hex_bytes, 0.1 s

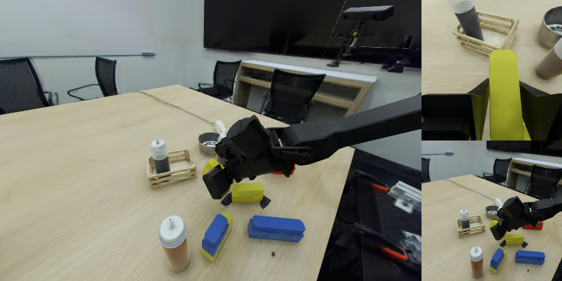R 28 330 301, -59 71 39, 64 12 76, 27. Camera 421, 2 57 82, 100 -4 0

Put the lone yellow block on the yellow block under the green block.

82D7F47CB82A84C81AFFF
